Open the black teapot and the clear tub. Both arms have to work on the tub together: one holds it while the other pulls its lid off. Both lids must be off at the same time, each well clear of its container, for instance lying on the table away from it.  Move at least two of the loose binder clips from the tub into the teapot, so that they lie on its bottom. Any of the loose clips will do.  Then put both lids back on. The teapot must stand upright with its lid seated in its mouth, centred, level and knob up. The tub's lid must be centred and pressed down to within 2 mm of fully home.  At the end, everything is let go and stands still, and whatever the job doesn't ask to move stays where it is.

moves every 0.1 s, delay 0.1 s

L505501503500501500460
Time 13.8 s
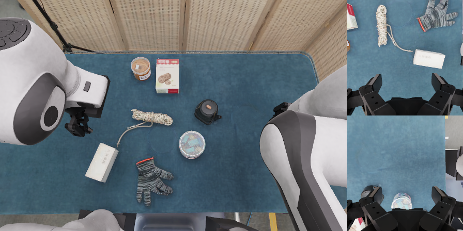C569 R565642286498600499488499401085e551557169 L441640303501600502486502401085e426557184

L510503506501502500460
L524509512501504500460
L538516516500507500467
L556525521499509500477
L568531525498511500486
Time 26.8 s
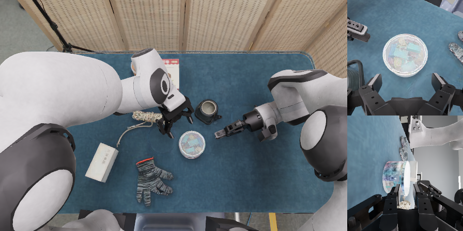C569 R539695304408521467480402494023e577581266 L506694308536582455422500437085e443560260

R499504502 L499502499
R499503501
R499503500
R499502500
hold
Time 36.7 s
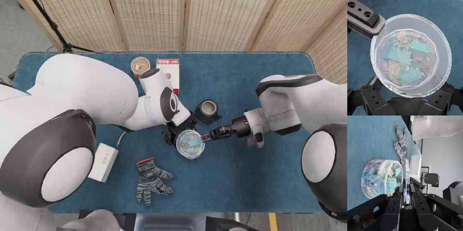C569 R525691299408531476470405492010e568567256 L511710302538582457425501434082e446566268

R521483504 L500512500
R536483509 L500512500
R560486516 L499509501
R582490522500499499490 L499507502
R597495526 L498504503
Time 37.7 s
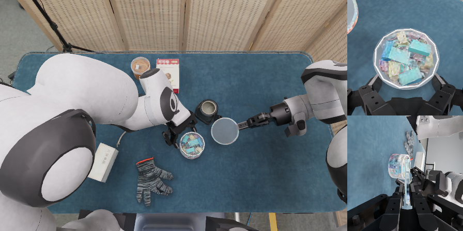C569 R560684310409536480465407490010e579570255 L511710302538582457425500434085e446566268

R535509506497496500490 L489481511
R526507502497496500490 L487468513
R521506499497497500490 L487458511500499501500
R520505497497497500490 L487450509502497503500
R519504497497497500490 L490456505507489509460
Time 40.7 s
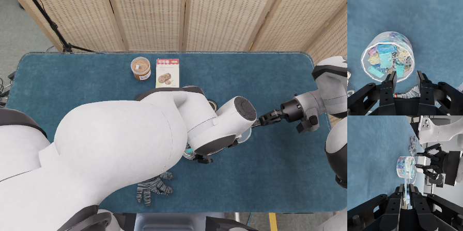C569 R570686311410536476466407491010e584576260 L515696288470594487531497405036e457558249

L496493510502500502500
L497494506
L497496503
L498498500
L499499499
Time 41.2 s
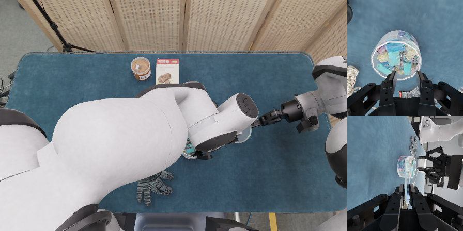C569 R570686312410536476465407490010e584576260 L514694291468594489531499405036e457558249

L499499498
L499499499
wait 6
L499500499
L499500498
L498504498500500500486
L497507499500500500486
L497509499500500500489
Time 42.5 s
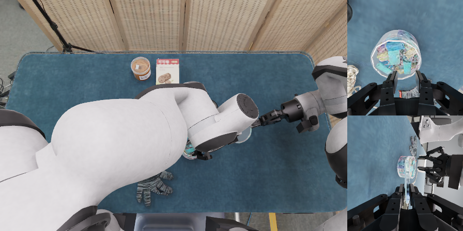C569 R570686312410536476465407491010e584576259 L514694291467594489531500405028e457558248

L498511500
L500510501
L503509502
L505508502
L505508503
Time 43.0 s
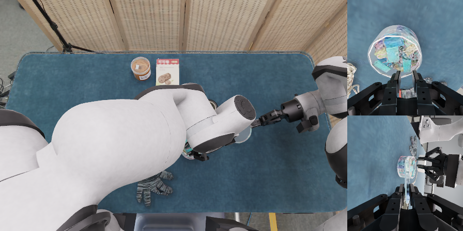C569 R570686312410536476465407491010e584576259 L512695290466593488531499405021e457558249

L506508503
L506508503
L506507502
L504507501
L503508501
L502509501
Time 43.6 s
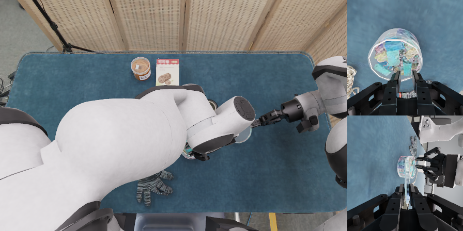C569 R570686312410536476465407491010e584576259 L513697291467594489531500405021e457558249

L501506501
L501503501
hold
hold
hold
L501500501500500500479
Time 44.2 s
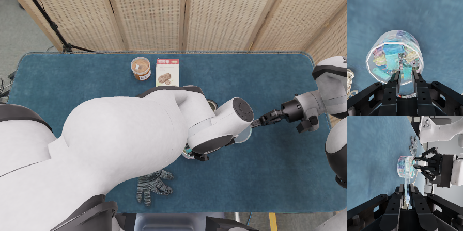C569 R570686312410536476465407491010e584576259 L513699291468594489531500405021e458559251

L501500501500500500479
L501500501500500500482
L501500500500500500487
L499494500500500501487
L497489499500500502487
L497479499
L497469499
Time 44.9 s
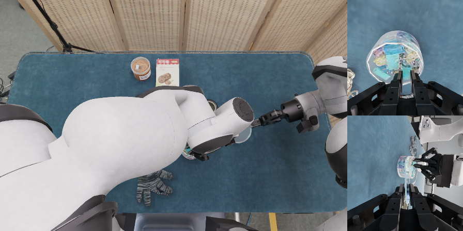C569 R570686312410536476465407491010e584576259 L513698291468594489531500405013e458559250

L499460503
L501454505501501502490
L506462516502502502490
L510472525503504503490
L516483542505507504490
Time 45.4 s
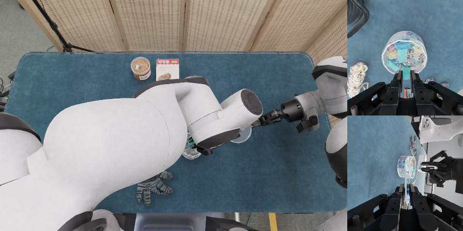C569 R570686312410536476465407491010e584576259 L515689296467594494531504405013e457557248

L521491557507509505490
L527497567508509506490
L531501572509509507490
L531502568508508506490
L531503562508507506490
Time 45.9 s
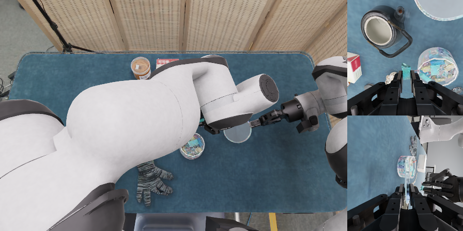C569 R570686312410536476465407490010e584576259 L523685318464593510520518404013e461562254

L525506548506505504490
L520510537504504504490
L512512523501502503490
L507514514
L503508508
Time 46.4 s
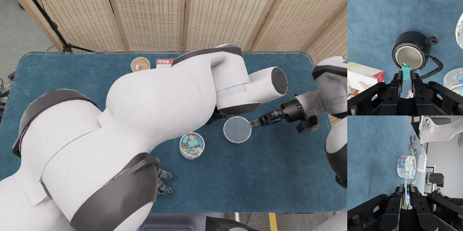C569 R570687312410536476465407491010e584576260 L531690333463591520513526404013e469571262

L501503505
L501498503
L500495502
L500494501
L499495501
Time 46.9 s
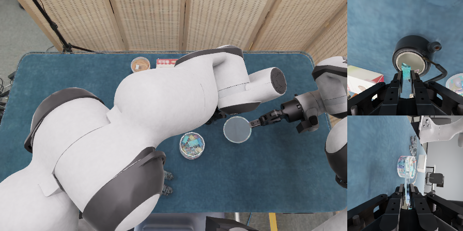C569 R570687312410536476465407491010e584576260 L532692335463591520512526404013e470573264

L498495500
L498497500
L499498499
hold
hold
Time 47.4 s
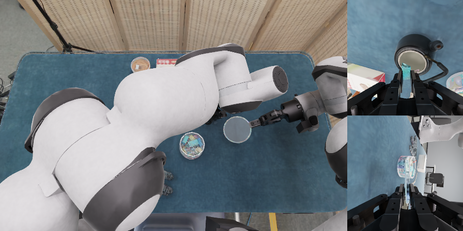C569 R570687312410536476465407491010e584576260 L532691335462590520513526404013e470573264

hold
hold
L501504500
L501508500
L502511501
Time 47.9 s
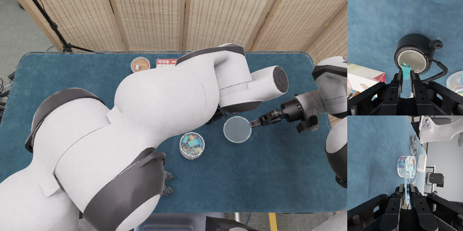C569 R570686312410536476465407490010e584576260 L532691335461590520512526404013e471574264

L502513502
L502510502
L503506503
L503503503
L503501503
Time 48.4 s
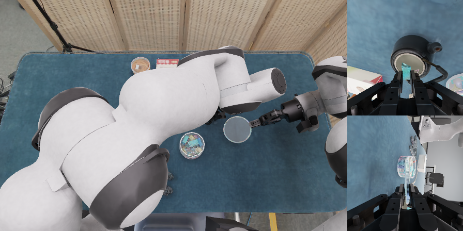C569 R570687312410536476465407490010e584576260 L532694335461590518512525404013e471575265

L502500503
L502501502
L501505502
L501509502
L501512502
L501515503
L502512503
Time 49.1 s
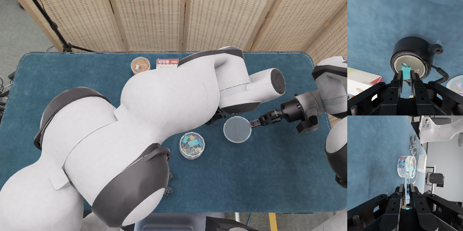C569 R570687312410536476465407490010e584576260 L532696335461590518512525404013e472576266

L502508503
L502504503
L502501503
L502500502502499499514
L502501502502499499506
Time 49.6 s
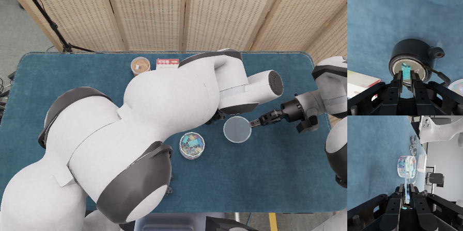C569 R570687312410536476465407490010e584576260 L532698335461590518512525404013e473577267

L501501501501499499506
hold
hold
hold
hold
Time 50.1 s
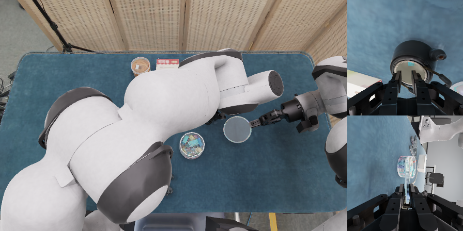C569 R570687312410536476465407490010e584576260 L533698336462590519513526404019e472577266

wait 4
L497493498500500501500
L495487498500500502500
L494474497
L494461495
L489459487497498502517
L485462477495497502517
L479475458490495500514
L473487443487493498505
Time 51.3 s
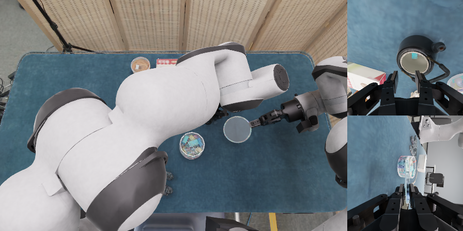C569 R570687312410536476465407490010e584576260 L532690335462590519515526405033e470573264

L465495429483491497500
L460497422482489496500
L460498425483490496500
L462497431485491495500
L468502443490495496500
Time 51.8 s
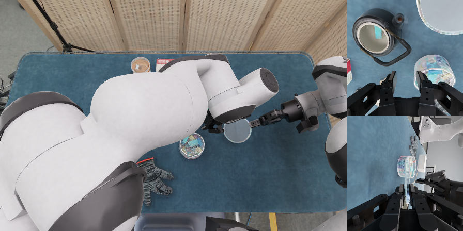C569 R570687312410536476465407490010e584576260 L524691313464593497529508405036e464566258

L473508453493497496500
L479509463496499497500
L484509470497500498500
L489503479
L493498485
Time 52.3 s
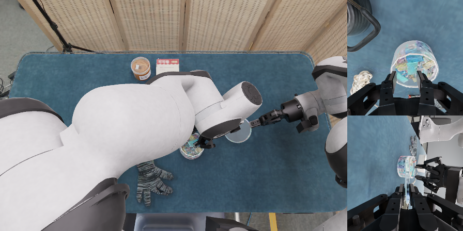C569 R570687312410536476465407490010e584576260 L517696301466593490532502405036e460562254

L495495490
L496493492
L496493493
L497495495
L498498497
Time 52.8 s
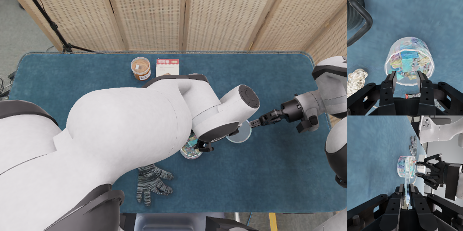C569 R570687312410536476465407491010e584576260 L515695298467594489533501406036e459560253

hold
L501502500
L501502501
L502502501
L502502501
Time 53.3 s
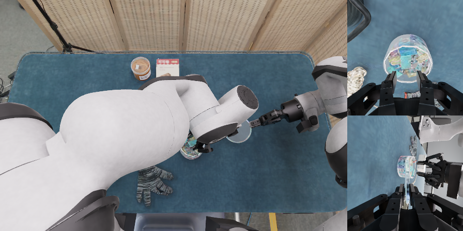C569 R570686312410536476465407491010e584576260 L515694297467594489533501406036e458560251

L502502501
L502502501
L502502501
L502502501
L502502501
L502505502500499500488
L503507502500499500488
L503509502500498500490
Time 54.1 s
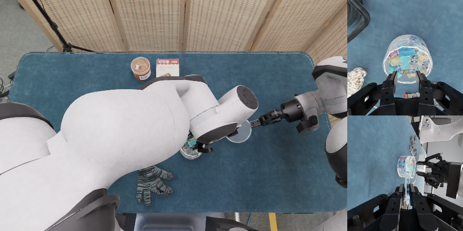C569 R570686312410536476465407491010e584576260 L515695297467594489532500405028e458560252

L503510503
L502507503
L502504504
L501502504
L501500504
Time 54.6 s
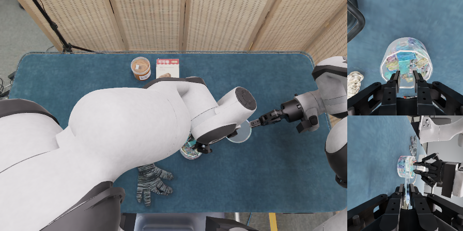C569 R570686312410536476465407490010e584576260 L515698297468594488533499405023e459561253

L501500504
L501500504
L501500503
L500500502
L500504501
L499507500
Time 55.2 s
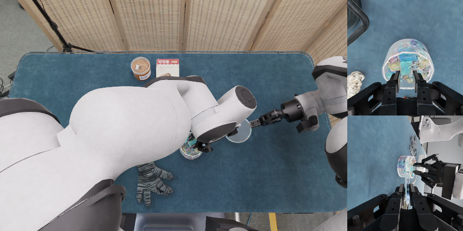C569 R570686312410536476465407490010e584576260 L516698297468594488534499406023e460561254

L500506500
L500505501
L500502501
hold
hold
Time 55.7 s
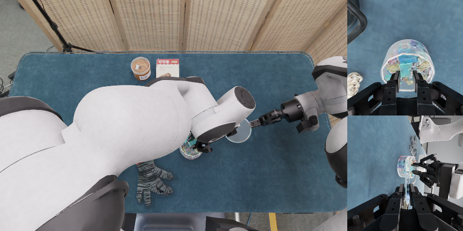C569 R570686312410536476465407490010e584576260 L516699297468594487535499406023e460562255

L500501501501501500477
L500501501501501500477
L500501501501501500480
L500501500501501500483
L498495499500500501483
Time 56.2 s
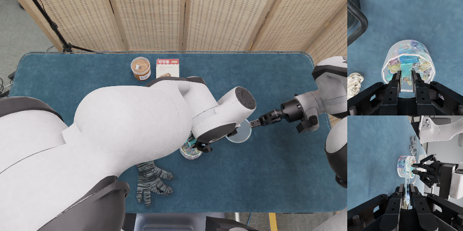C569 R570686312410536476465407490010e584576260 L516699298468594488534500406017e460562255

L496489498499500501483
L496478498
L496466498
L497458503
L499453506496500501490
L507462518492500499490
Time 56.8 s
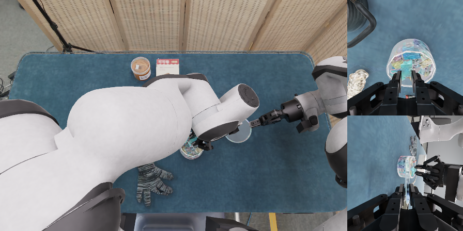C569 R570686312410536476465407490010e584576260 L516694300467594490534502406017e459561253

L513474530488501498490
L520485548484501497490
L526494561480501496490
L532500566479501495490
L536504566479502495490
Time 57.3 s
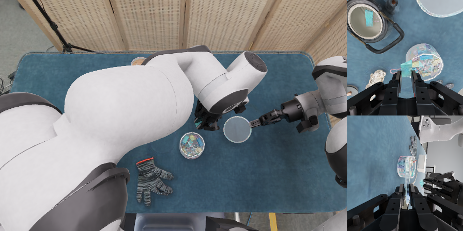C569 R570686312410536476465407490010e584576260 L521685315469594482533493406017e461565259

L534508553482502495490
L531510540485501495490
L524513524488501496490
L517512512490501497490
L511505504492501498490
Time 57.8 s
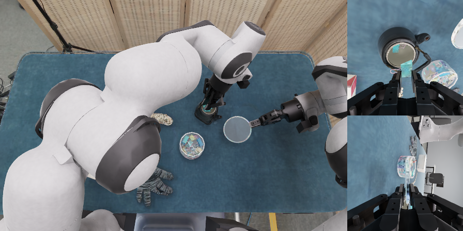C569 R570686312410536476465407490010e584576260 L529691333473592471532481407017e468582275

L507498499493501498490
L505492496494501498490
L504489495494501498490
L503488495494501498490
L502489495494501498490
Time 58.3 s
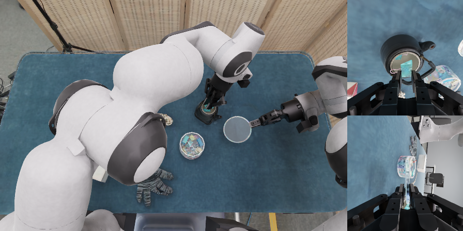C569 R570686312410536476465407490010e584576260 L531694335473591469532479408017e470587278

L502492496495501498490
L501496497497501499490
hold
hold
hold
